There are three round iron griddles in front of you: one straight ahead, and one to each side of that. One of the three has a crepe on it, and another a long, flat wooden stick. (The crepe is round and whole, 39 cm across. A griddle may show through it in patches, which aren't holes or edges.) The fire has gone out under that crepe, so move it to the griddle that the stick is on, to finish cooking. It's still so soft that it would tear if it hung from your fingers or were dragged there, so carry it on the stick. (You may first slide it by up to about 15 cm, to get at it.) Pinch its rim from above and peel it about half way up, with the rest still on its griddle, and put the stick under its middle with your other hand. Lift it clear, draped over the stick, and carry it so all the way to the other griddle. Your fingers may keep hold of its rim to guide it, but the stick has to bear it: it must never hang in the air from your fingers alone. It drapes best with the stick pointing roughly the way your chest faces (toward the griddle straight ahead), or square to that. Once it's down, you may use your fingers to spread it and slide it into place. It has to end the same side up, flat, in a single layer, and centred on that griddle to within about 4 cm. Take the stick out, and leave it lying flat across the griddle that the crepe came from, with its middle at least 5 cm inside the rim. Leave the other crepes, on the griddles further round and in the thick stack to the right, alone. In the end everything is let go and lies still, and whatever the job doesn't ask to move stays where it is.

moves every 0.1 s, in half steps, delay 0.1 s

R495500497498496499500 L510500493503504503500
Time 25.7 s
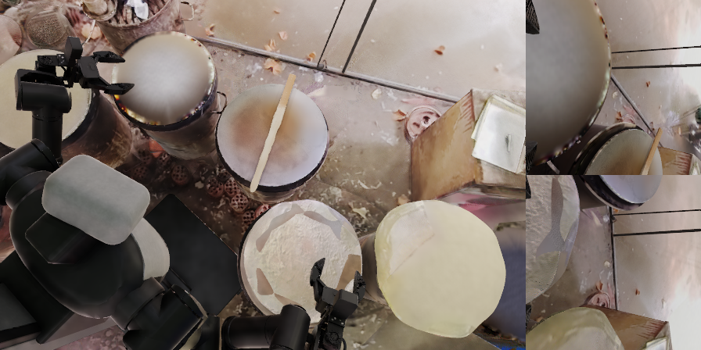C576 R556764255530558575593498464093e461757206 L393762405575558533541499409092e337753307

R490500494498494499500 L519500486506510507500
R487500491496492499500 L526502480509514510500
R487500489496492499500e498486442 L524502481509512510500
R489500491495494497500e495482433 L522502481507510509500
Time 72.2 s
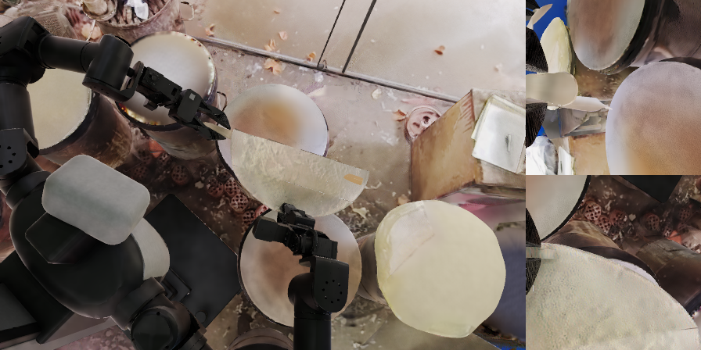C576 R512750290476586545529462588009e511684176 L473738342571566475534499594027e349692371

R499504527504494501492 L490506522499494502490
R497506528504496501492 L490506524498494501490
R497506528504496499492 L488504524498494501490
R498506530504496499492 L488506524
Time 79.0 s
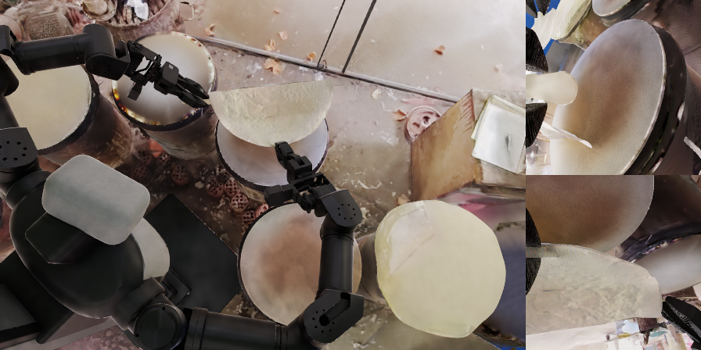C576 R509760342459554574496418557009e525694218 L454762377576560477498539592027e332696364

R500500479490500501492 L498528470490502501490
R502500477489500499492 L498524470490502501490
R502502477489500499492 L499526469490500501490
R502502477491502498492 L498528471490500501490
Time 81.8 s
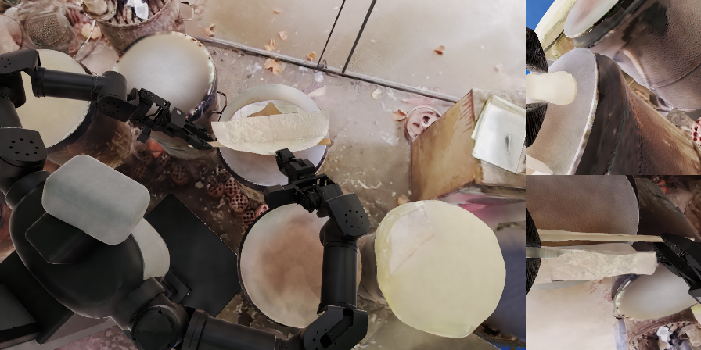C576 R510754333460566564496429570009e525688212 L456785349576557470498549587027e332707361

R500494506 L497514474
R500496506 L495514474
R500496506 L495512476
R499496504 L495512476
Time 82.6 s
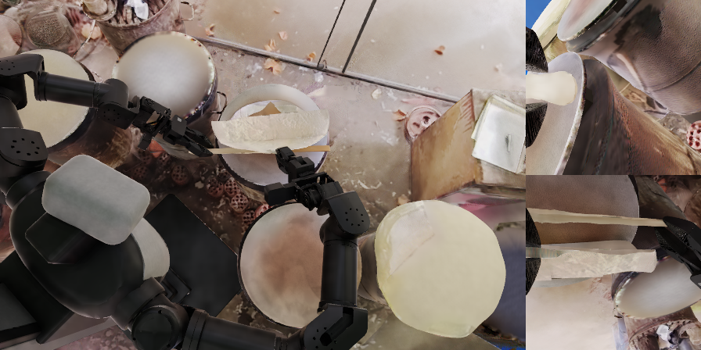C576 R510753334460565564496429570009e525687213 L456788344576557470498549587027e332709361

R499496504 L496510480
R499496504 L496510480
R501498502 L496510480
R501498502 L495510481
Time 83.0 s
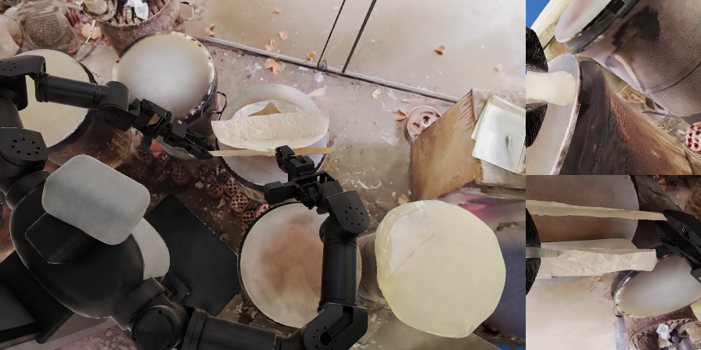C576 R510752335460565564496429570009e525687213 L456789342576557470498549587027e333710361

L494510479
R501496504 L496510478
R501498504 L496508480
L496506485
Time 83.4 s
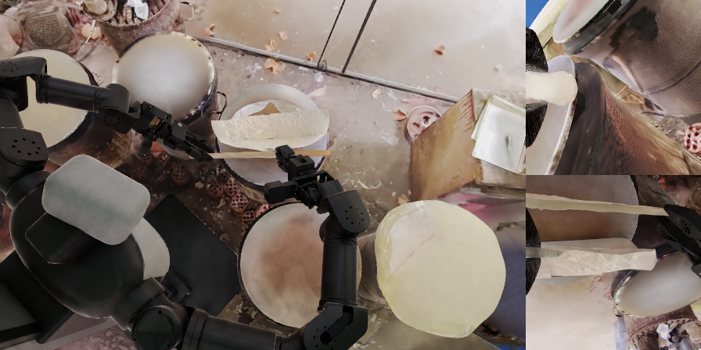C576 R510752335460565564496429570009e525687214 L456790341576557470498549587027e333710360

L495506489
L495506489
L495506489
L498502492
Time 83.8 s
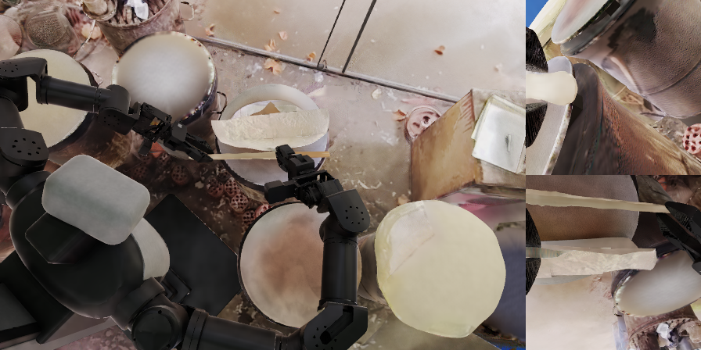C576 R510752335460565564496429570009e525687214 L456791340576557469498549587027e333711360

L499500496
hold
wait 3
L501500487501506502490
L501498475502514501490
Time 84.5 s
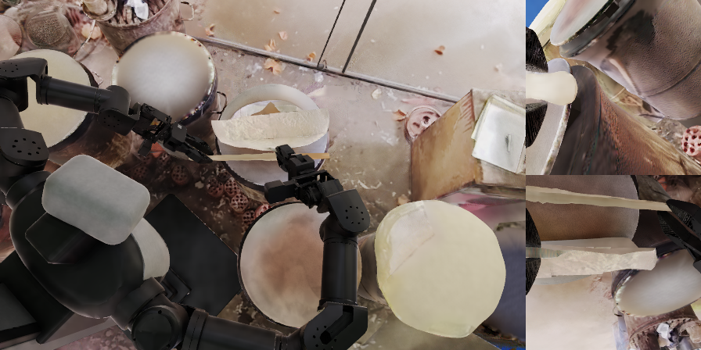C576 R510752335460565564496429570009e525687214 L455791339575558468498550587027e333711360

L506492471505518496490
L507492473505518496490
L503496480504512499490
L505492482505512496490
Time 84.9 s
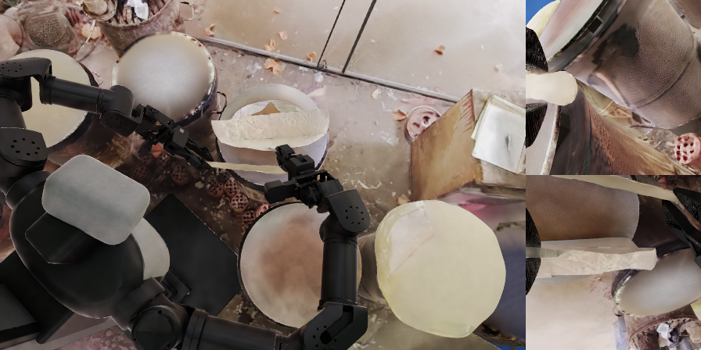C576 R510752335460565564496429570009e525687214 L455791333572558462508548588027e335712361

R500502500 L504492478505516496490
L506490471505520496490
L508490477505518496490
R500510492 L508490477506518498490
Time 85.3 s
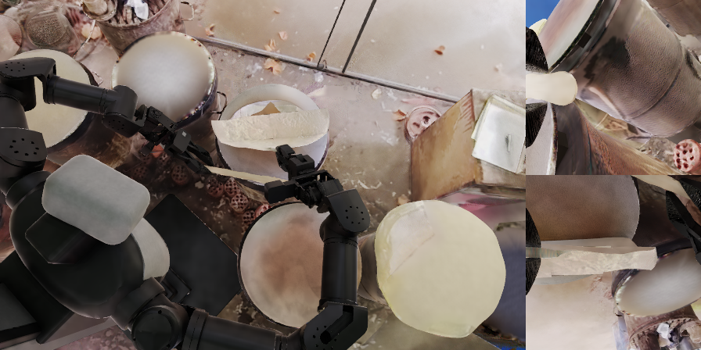C576 R510752335460565564496429570009e525687214 L455790328568558456519544588027e337712362

R499518484498498501492 L507492475508520498490
R500524477 L511488472507522496490
R499520484 L507492481503516497490
R499520482496500501492 L509494487503512497490
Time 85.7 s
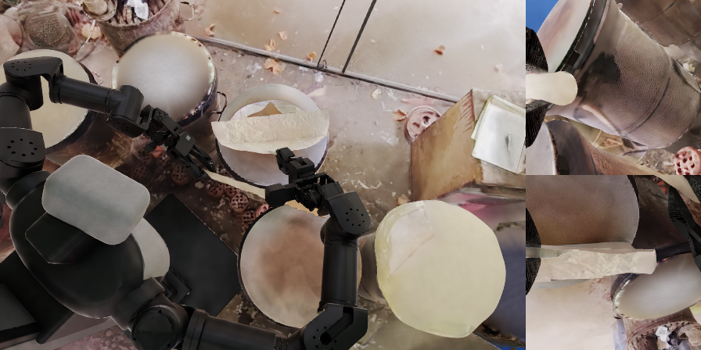C576 R510754333459566564495429570009e525688213 L456789323562559449532541586027e341713363

R498524478 L507498490506514498490
R499528473496500501492 L509498487506516498490
R499528473 L509498487505514496490
R498524478496500501492 L507498490503512497490
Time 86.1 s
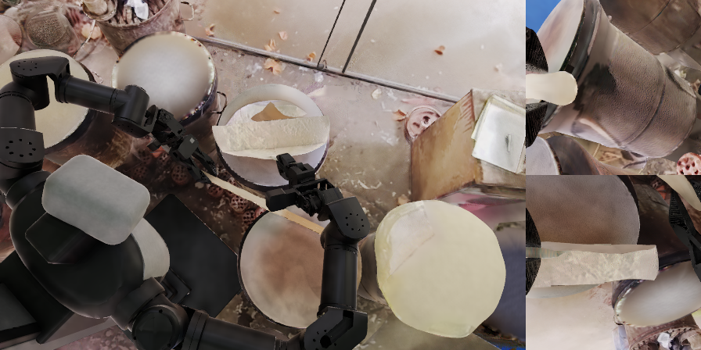C576 R510758330460566563496430571009e525688211 L457789319557560444541537583027e345714364

R495524476 L507500490504512499490
R495526476496500499492 L512500490506514498490
R497528474 L513500486505516496490
R497528476496498501492 L511500487505516496490
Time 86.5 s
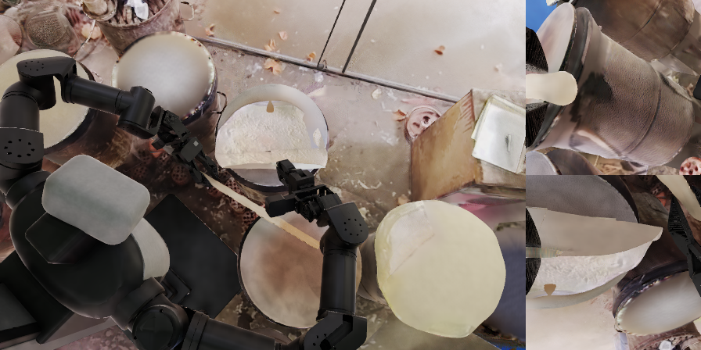C576 R510762326460568562496431573009e525689209 L458789316552561441550535580027e348715364

R498524478 L509502489503512497490
R500524479496500501492 L512502490503512497490
R500526477496500499492 L513502488503514497490
R497530476 L515498487505516496490
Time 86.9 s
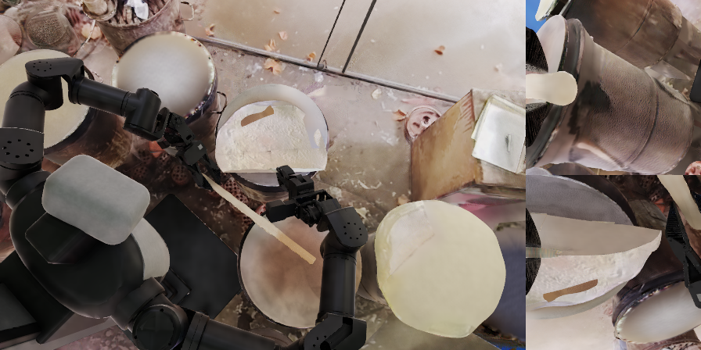C576 R511766322460569560496433574009e524690208 L460790313547562437558532575027e353716365

R497528476496500501492 L515500487505516496490
R498524478 L514500490503512497490
R498524478494500502492 L510500493501508498490
R498526478 L511498495503508497490
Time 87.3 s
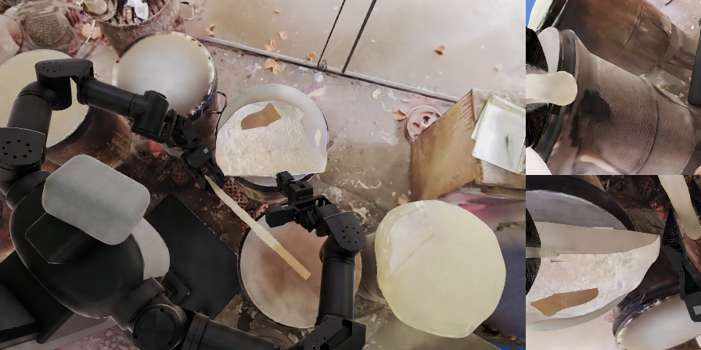C576 R511770319460570559496434575009e524691206 L462790310542562434566529569027e358717365

R499528475496500499492 L511500495503508497490
R499528473496500499492 L510498493501508498490
R497528474 L509500493501508498490
R498526478496500501492 L511498495503508497490
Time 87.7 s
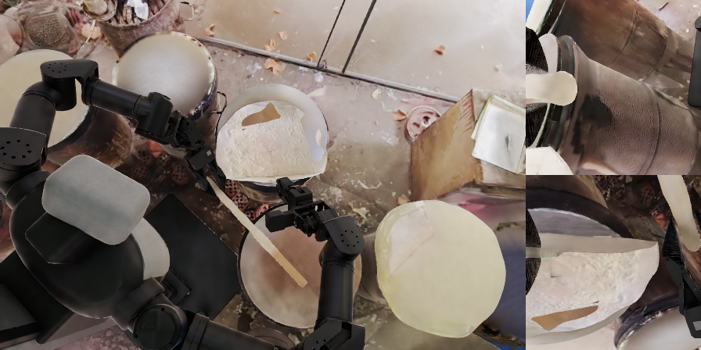C576 R511774315460572557495436577009e524691205 L463790308539562432570527566027e361718365

R497526476494498502492 L508498500
R498526478494498502492 L505498503
R499530475494500500492 L502500506
R497530476 L502500506
